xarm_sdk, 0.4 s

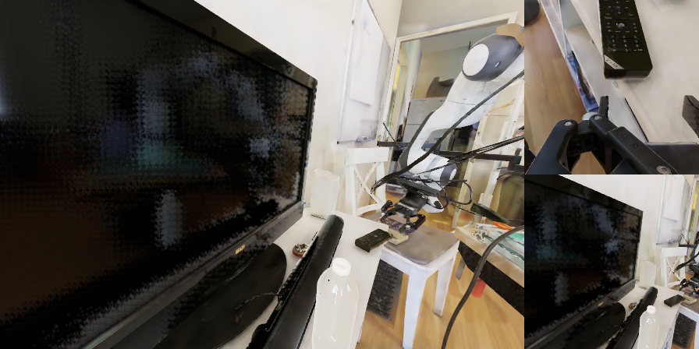R 455 188 32, -49 63 -60, 74 67 10, 72. Camera -347 527 403, 94 22 -24, 24 -97 3
arm.set_servo_cartesian([454.9, 188.0, 32.3, 170.4, -52.6, 139.7])
arm.set_gripper_position(691)

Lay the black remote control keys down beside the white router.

arm.set_servo_cartesian([433.2, 198.2, 40.4, 176.8, -60.0, 137.5])
arm.set_gripper_position(689)
